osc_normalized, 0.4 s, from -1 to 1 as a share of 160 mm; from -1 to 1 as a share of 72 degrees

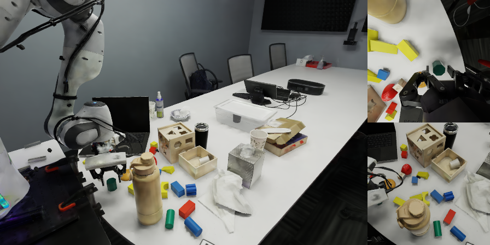R 311 39 39, 0 0 -100, -92 40 1, 61. Camera 124 -655 630, 57 69 -44, 76 -64 -1

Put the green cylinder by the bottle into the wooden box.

[-0.001, 0.000, 0.001, -0.002, 0.003, -0.001, 0.79]
